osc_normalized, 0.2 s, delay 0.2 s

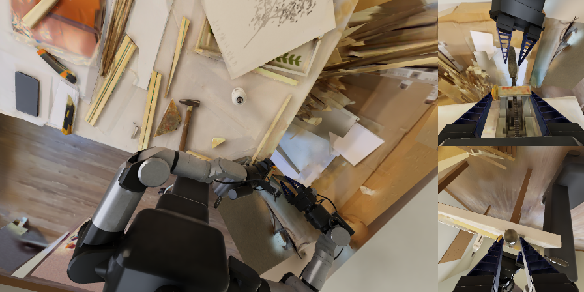R 229 -379 34, 25 67 -70, -95 2 -32, 37. L 237 -296 34, -3 -77 -63, -100 4 0, 78. Camera 571 96 769, -38 -17 -91, 39 -92 1

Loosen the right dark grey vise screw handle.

[0.006, 0.003, -0.001, -0.197, 0.485, 0.056, 0.28, 0.000, 0.000, 0.000, 0.000, 0.000, 0.000, 0.02]
